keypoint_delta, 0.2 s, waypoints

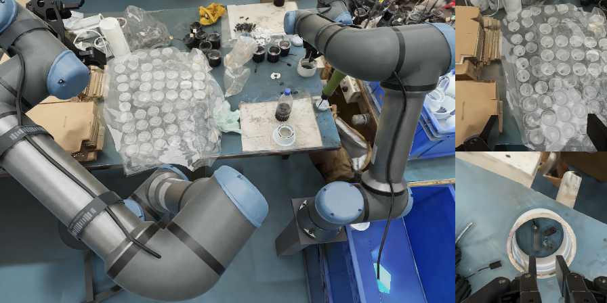R 356 873 924, 0 100 0, 49 0 -87, 22. L -389 531 534, -4 87 49, 100 0 10, 88. Camera 961, -1 89 46, 100 1 0

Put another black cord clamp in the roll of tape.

R413529448502500496498500504
